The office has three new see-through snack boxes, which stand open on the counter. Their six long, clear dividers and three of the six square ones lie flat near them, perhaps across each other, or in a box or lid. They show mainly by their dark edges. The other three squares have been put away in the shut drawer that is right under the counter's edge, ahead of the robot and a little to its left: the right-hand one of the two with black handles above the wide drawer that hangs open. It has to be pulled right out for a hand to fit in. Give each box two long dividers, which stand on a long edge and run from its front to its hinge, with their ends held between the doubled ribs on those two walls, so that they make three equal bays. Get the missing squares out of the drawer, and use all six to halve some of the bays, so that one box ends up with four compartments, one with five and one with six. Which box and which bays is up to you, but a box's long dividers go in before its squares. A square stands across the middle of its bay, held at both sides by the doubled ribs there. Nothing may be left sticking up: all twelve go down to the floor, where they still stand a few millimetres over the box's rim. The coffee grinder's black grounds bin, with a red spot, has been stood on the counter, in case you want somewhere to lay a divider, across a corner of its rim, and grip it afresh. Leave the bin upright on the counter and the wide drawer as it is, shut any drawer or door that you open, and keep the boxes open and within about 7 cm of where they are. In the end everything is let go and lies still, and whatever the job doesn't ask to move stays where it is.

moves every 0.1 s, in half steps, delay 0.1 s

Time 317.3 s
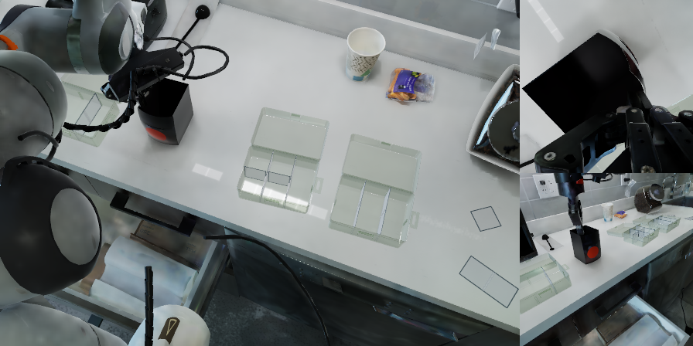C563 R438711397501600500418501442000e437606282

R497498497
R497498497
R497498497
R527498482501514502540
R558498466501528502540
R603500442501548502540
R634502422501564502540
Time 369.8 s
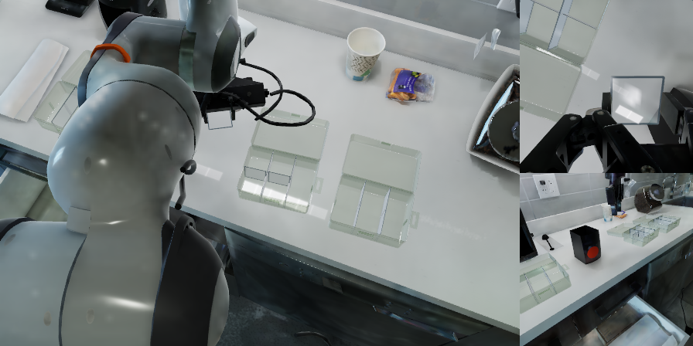C563 R473704383500600499402500480047e466598271

R360488556503450497490
R363488565502450499490
R365492570502452499490
R389502565500462500490
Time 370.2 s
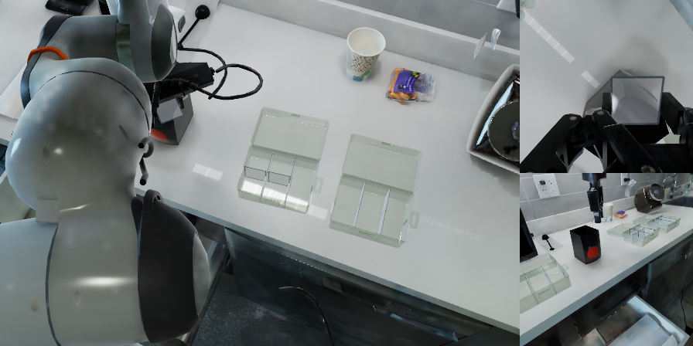C563 R448703389501600500412501453047e462599275

R415510558500470500490
R459524544498484501490
R491532535500492500490
R511528530
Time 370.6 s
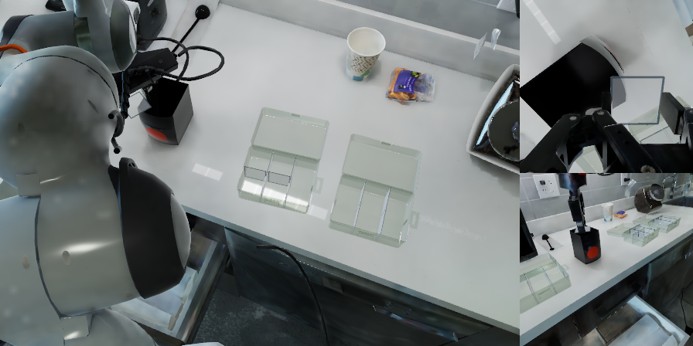C563 R435708392501600500419501441047e458601281

R515520527
R515510524
R516504521
R517502520
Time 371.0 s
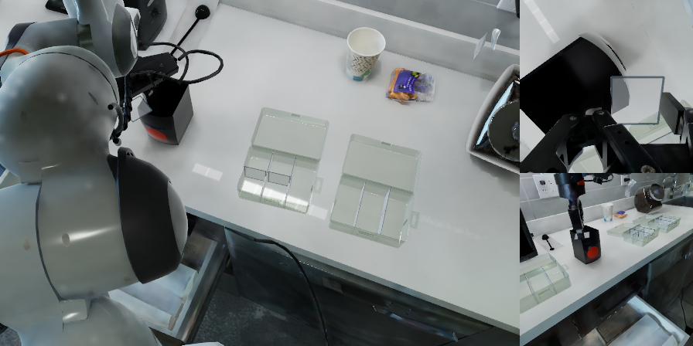C563 R435712393502600499420501440047e457602284

R516500518
R517498517
R517496517
R517494517
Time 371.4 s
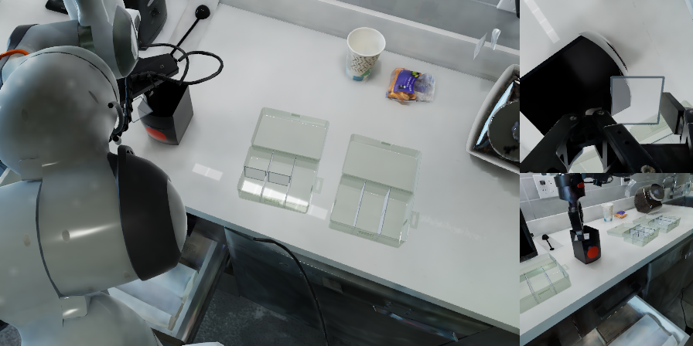C563 R435713394502600499420501440047e457602285

R517492517
R516492515
R515494514
R512494511
